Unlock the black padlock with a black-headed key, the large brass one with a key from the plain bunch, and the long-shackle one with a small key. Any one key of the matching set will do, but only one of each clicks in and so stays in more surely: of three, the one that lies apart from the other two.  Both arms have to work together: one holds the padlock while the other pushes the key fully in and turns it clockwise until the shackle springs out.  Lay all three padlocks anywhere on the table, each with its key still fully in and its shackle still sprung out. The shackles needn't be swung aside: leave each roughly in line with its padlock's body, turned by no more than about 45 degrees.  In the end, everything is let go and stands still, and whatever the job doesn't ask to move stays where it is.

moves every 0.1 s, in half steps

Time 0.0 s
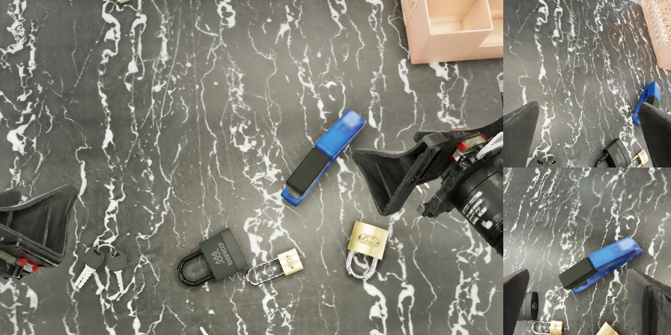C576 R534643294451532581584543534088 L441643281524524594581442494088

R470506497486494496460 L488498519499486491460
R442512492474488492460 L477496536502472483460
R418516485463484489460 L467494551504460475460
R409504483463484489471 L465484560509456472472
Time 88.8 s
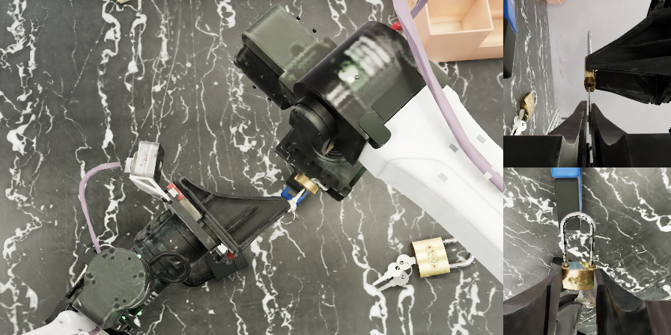C576 R516654287516597516577498436029 L506654280575499566500400499001

R500500496
hold
hold
hold
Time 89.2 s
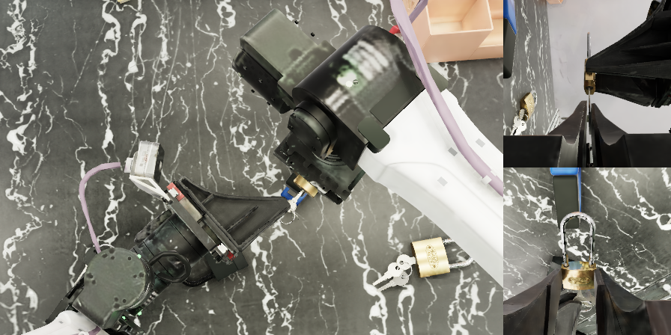C576 R516654286516597516576499435029 L506654280575499566500400499001

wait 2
R500500500
R499500498
R496500500 L504496500502502499500
R492500502503500501490 L506492499504502500500
R490500503504500502490 L506496499505504501500
R489498504 L506502499502504503500
R491498501 L507506500498502501500
R492496498 L507512500496502500500
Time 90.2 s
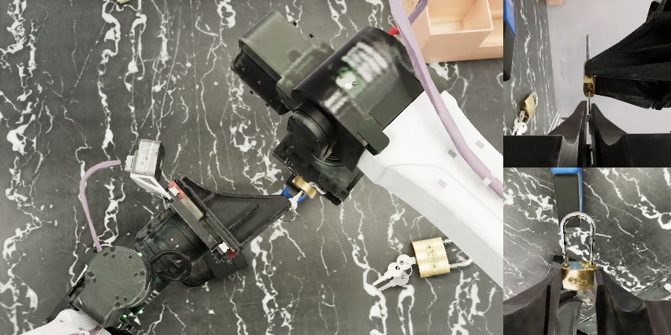C576 R515654286515597516576499435029 L506654280575499566500400498001

R493498492500498500490 L505508504495500496500
R495500487497498499490 L503504510494498494500
R499504482495498499490 L501498513496496493500
R500504479492498498490 L498494513498494492500
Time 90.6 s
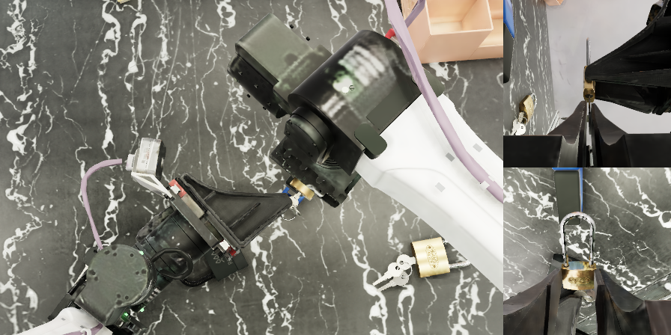C576 R515654285515597517576499436029 L506654280575499566500400498001

R498506480492498498490 L498494513499496494500
R492504482492498502490 L501496509500496496500
R485504483493498504490 L502498508
R481504483494498506490 L505500504499500498500
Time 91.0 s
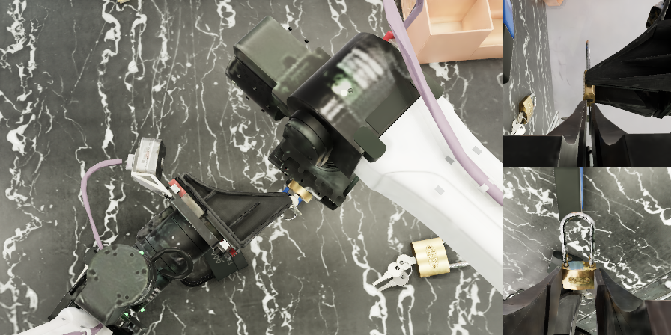C576 R514654285514598516577499436029 L506654281575498566500400498001

R479504487495498507490 L505502504
R481504488495498507490 L505502504
R481504488494498506490 L505502504
R483502487494498506490 L505502504
R485502486494498506490 L505502504
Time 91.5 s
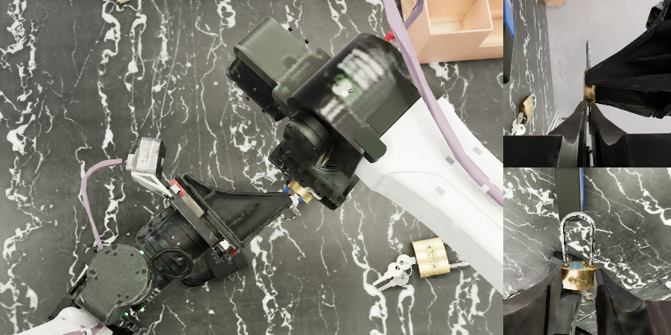C576 R514654285514598516577500436029 L506654281575499566500400498001

R483502487494498506490 L505500504
R482504485494498506490 L505500504
R482502485492498507490 L502500503
R482502485492498507490
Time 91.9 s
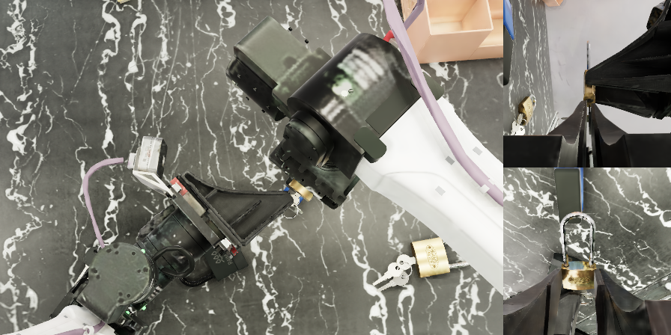C576 R514654285515597517577500436029 L506654281575498566499400498001

R482502485492498507490
R482502485492498507490
R482502485492498507490 L501500502510500513500
R482502485492498507490 L501498502520500526500
R482502485492498507490 L503496501529500538500
R481502483492498507490 L502494499534500547500
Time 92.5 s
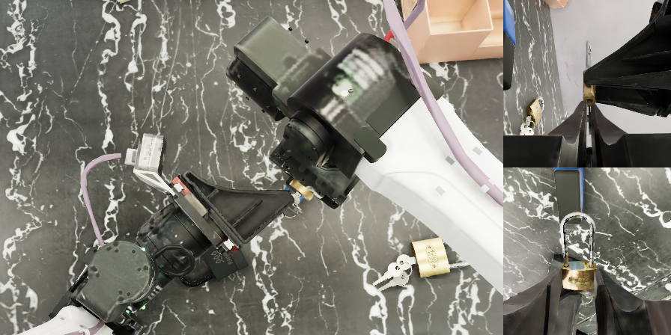C576 R514654285515597517577500436029 L507653281575500566507401491001

R479502484492498507490 L502494499539500551500
R479502484493498508490 L502496499540500553500
R479502484493498508490 L502496499542500552500
R479502484493496508490 L502496499540500553500
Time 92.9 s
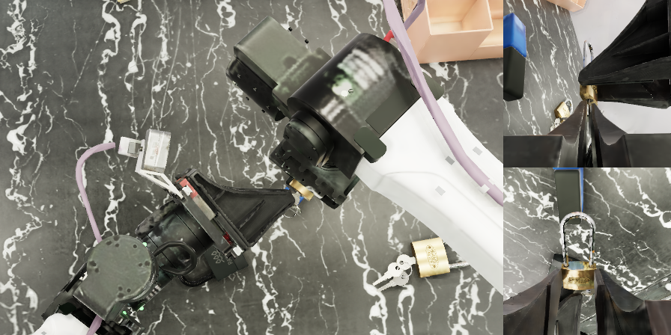C576 R514654285515597517576500436029 L507652281575504566529408474001

R481502483492496507490 L502498499530500540500
R481502483492498507490 L500500500521500527500
R481502483492498507490 L500500500511500515500
R481502483492496507490 L499500498506498510500
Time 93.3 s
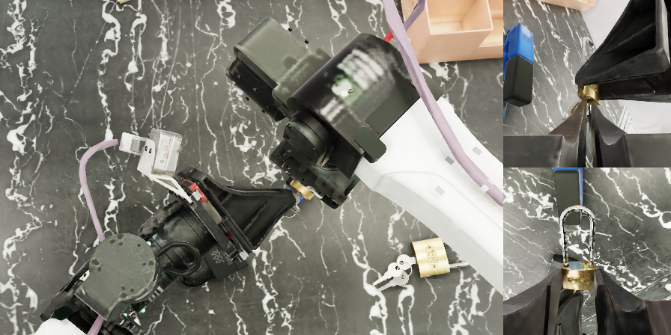C576 R515654285515597517576499435029 L507652281575506566538415465001

R478502483491496508490 L499500498504498507500
R478502483492496509490 L499502498502498508500
R478502483492496509490 L497502499501498506500
R478502483492496509490 L497502499501498506500
R479502484492496509490
R479502484492496509490
R483502480490496506490 L495498503493498492500
R487502478489496504490 L492498507482496478500
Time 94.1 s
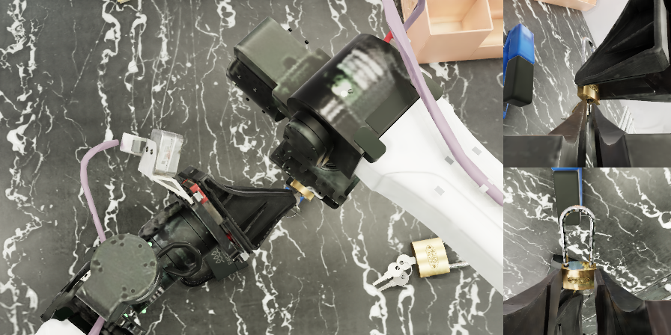C576 R515654285516597517576499435029 L507652281575507566538414465001

R489502481490496503490 L493502504473496465500
R489502485493498504490 L492504502466498457500
R488500491494498506490 L492504498464500454500
R489500493494498506490 L488506495461500453500
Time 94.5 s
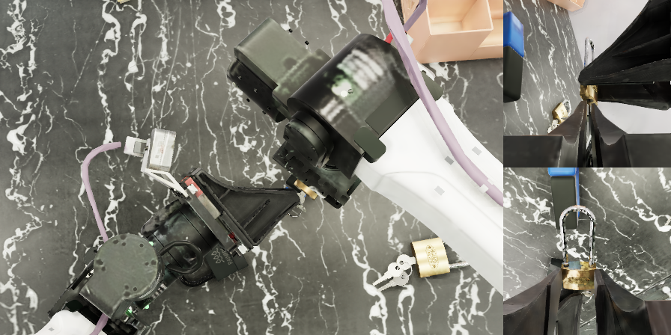C576 R516654286518597518576498435029 L508653282575503566522405479001

R491500496496500505490 L489508493460502451500
R493498500498500504490 L488508491458502452500
R492500498 L488506491470502464500
R492500498 L488504491479502480500
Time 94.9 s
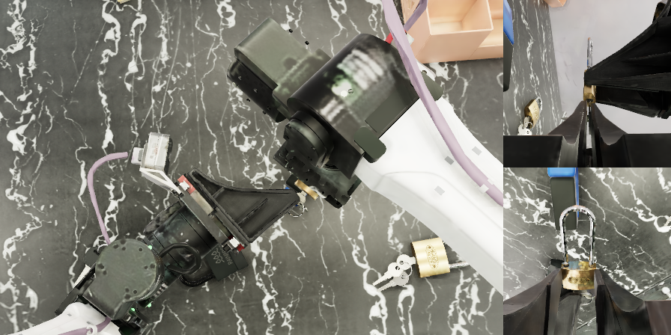C576 R516654286518597518576498435029 L508654282575499566503400495001

R492500498 L488502491490502490520
R492500498 L489502493493500495520
R493498500 L489502493495500496517
R502498508 L489506493
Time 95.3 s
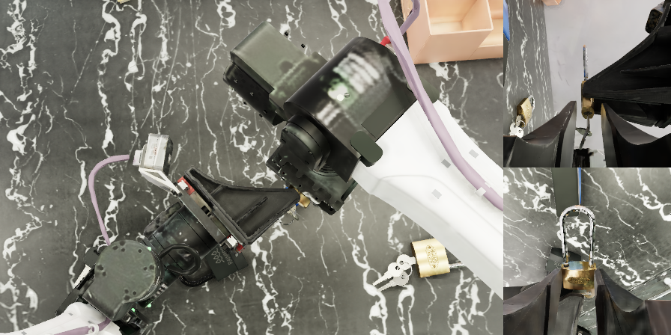C576 R513654283514598515577499436029 L508653281575498566499400498020

R511498515504502495490 L489506493
R511498515506502494490 L490508494
R510498513504500495490 L495504499
R518498522504500495490 L482500489
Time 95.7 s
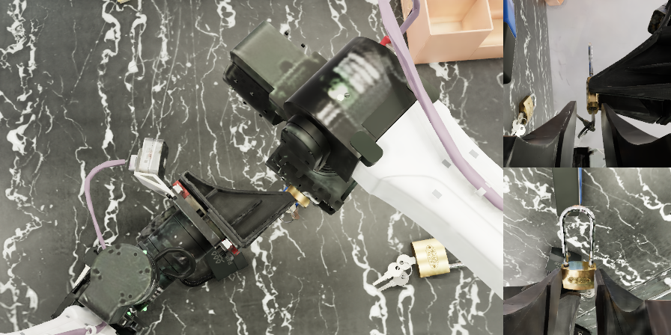C576 R513654284514598515577499436029 L507654281575499567499400499020

R524500530504500495490 L469498479
R539514540501500495490 L455496471
R555526547500500493490 L453488467
R568546546498498489490 L472484475504504500500
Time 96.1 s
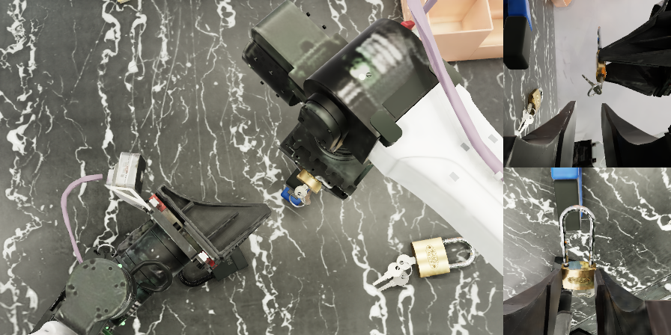C576 R518654288514598516575500434029 L499656277573501568500400502020

R575564537495494487490 L488480484506506499500
R576574527494492485490 L501482490506506499500
R576572523495492487490 L503488494504504500500
R577568520496492489490 L503488494
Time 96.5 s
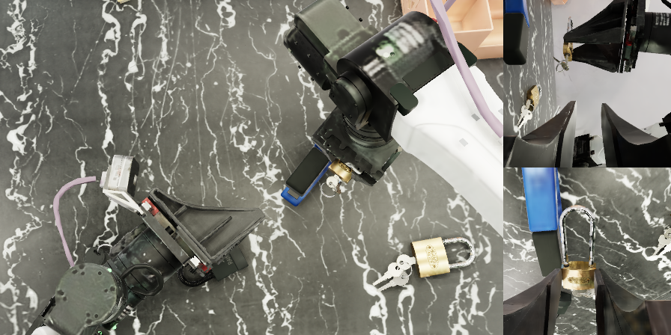C576 R528664292520597512574493434029 L498655277574500567500400501020

R577566518497492490490 L503488494
R579562512497492490490 L502490496
R574560508498492492490 L502498496
R568552505499492494490 L502504496
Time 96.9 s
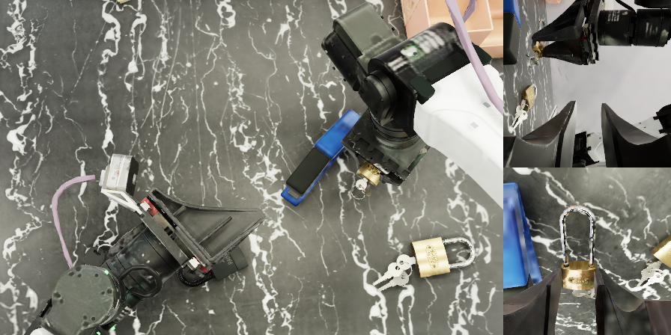C576 R539675293524597508574487434029 L499653276575498567498400499020

R553540504500492496490 L502506499
R538536501502492496490 L502506499
R525534499502492496490 L502506499
R520534495501494497490 L502506499
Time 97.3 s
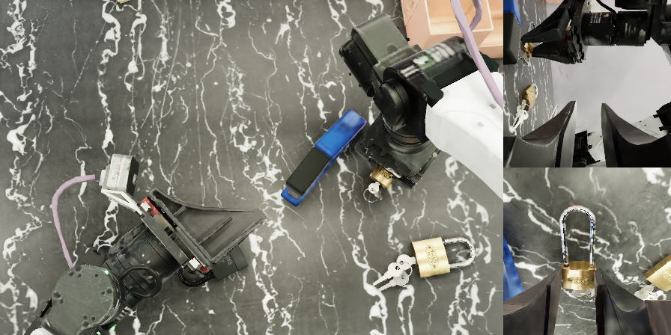C576 R543681294525596508575486435029 L499653276575498567499400498020

R518524494 L500504500
R515522494 L498504501
R513520490 L498504501
R510522485
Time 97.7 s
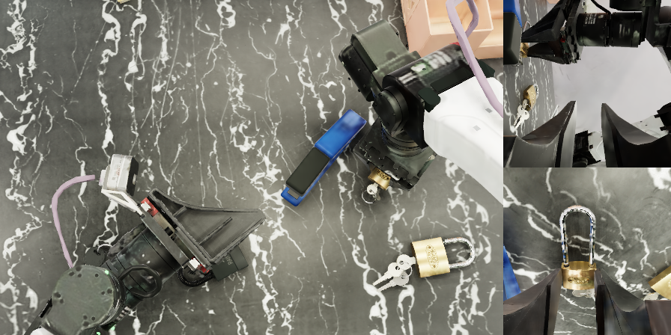C576 R543683294524597509575487436029 L499654276575498567499400499020

R509524483
R506524483
R505524481
R506520483
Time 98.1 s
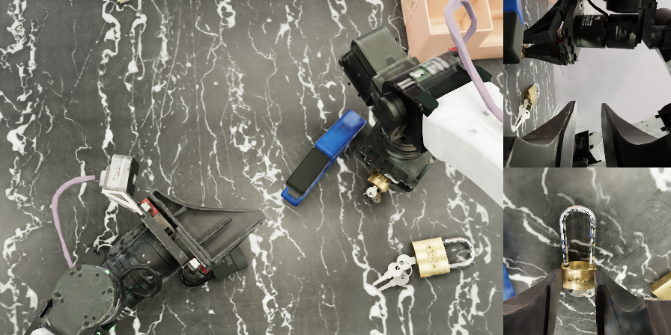C576 R543685293524597509575487436029 L498654276575499567500400499020

R507516484
R506512487
R506510487
R508510486
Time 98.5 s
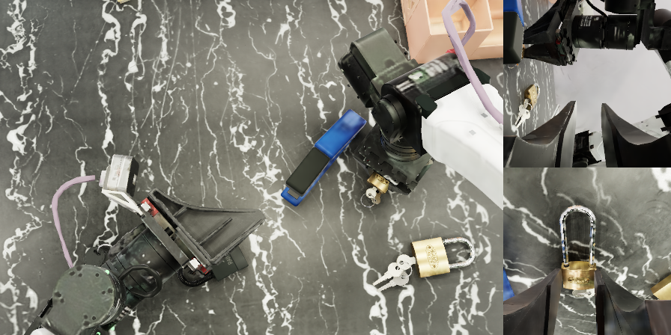C576 R543685293524597509575487436029 L498654276575499567500400499020

R508510486
R506510487
R505506493
R504504495
